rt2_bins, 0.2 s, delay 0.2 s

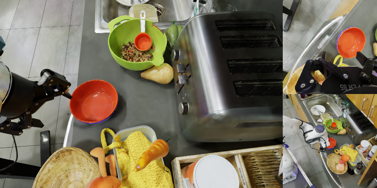R 392 -30 132, 22 12 -97, 85 45 25, 86. Camera 540 -247 545, 12 43 -89, 96 -28 0

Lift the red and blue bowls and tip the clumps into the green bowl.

1 128 128 128 128 128 128 1
